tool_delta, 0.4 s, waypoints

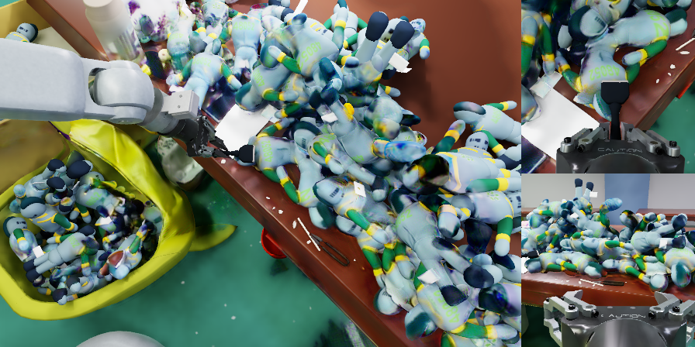R 17 633 -74, 53 29 80, 83 1 -56, 101. L -92 699 386, 47 88 9, -7 14 -99, 18. Camera 785, -1 90 43, 100 1 0

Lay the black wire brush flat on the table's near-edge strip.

L517524524488501541482
